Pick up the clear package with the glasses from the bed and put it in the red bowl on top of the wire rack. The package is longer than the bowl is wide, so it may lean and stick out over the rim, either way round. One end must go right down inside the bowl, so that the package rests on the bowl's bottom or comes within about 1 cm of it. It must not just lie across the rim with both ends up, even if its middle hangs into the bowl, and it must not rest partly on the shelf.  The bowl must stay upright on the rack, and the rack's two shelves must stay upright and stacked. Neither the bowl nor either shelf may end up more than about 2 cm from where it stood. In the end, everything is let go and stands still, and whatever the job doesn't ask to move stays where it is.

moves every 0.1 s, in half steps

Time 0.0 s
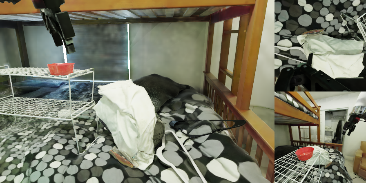C517 R447514386510595529437484576088e350460288

R507528507496490496500
R514556516495482491500
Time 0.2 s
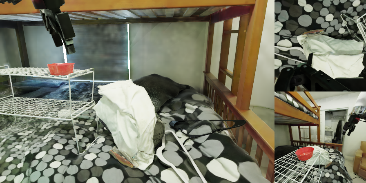C517 R447515387510595529436484575088e350459288

R524582523491470487500
R530596525488462483500
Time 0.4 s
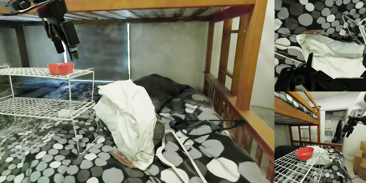C517 R449521388511596527431488571088e352458289

R526580521490466485500
R526576521488462483500
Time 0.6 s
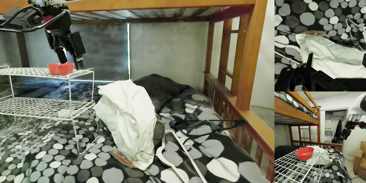C517 R450527390511596526426491566088e355457290

R528574521488458481500
R528576521488454477494
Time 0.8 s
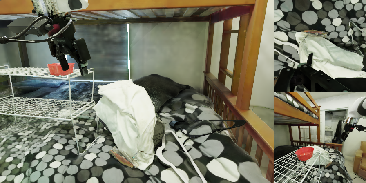C517 R452533391513596523418498557088e358455292

R528580521486450476494
R528580521486448476492
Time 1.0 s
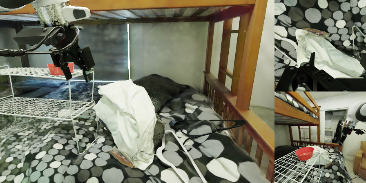C517 R453539393516596522412504547082e361453294

R528578521486448478500
R528574521486448478493
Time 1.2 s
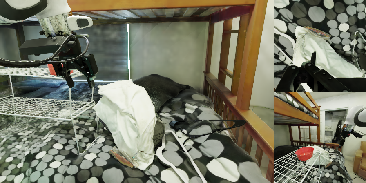C517 R455545394518596520407511535079e364452297

R528572521486448478500
R528572521486448476492
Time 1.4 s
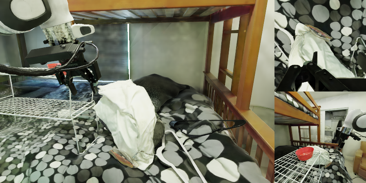C517 R456551396521596519404517522074e367451300

R526572521486448476500
R526572521486448478493
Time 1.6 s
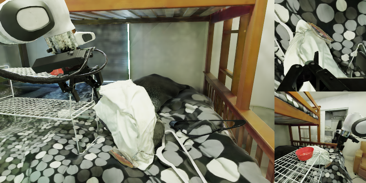C517 R458556397524595518403523509070e371450303

R526572521486448478500
R526572523486448478493
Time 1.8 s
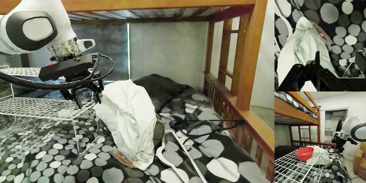C517 R459561399527595518404528496066e374449307

R526572523486448478500
R528574523486448478493
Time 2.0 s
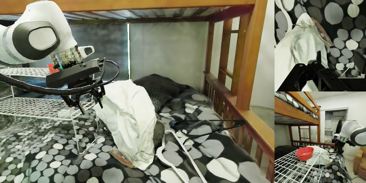C517 R460567401529594518407532483063e378448311

R530576521486448478500
R532580521484448478491
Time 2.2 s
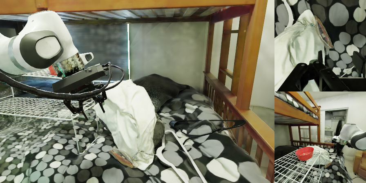C517 R462571402532593518411536473058e381448315

R530582525484450478495
R529586533486450478491
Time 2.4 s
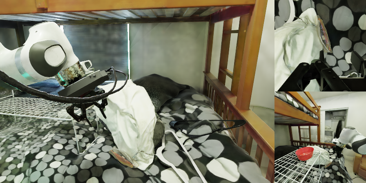C517 R463578402536592517420540456053e387448322

R528582541490456483495
R524564539495468489500
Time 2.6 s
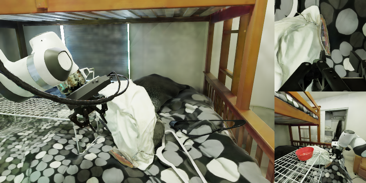C517 R464584404538591518427542445048e392449327

R521542532499480494500
R520546538499480494495
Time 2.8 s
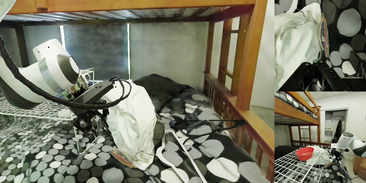C517 R465589405539590519431542440048e398451330

R519556546497474490495
R519564548497472490495
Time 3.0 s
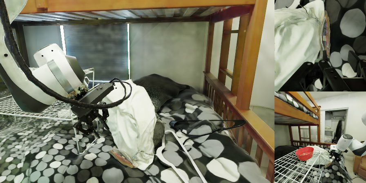C517 R466592407540589520437543435043e402452333

R521578552499480494500
R520580556498488498500
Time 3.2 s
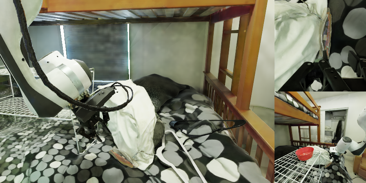C517 R467597409540589521442543431043e408455337

R518574556500494498500
R517564552
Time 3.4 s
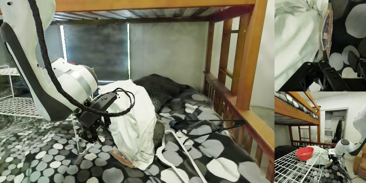C517 R467602412540589522443542430043e412458340

R514542540
R515530534
